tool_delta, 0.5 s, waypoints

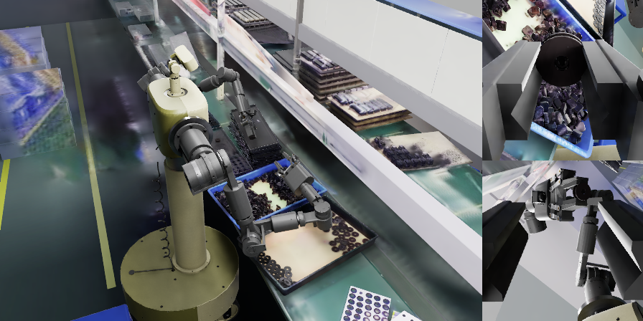R 172 1040 1527, -37 0 93, -66 71 -26, 40. L 48 1043 1737, 24 48 -85, -48 -70 -53, 22. Camera 1267, 0 56 83, 100 0 0

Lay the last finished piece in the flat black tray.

R500500500500500500501 L391442352548452488496
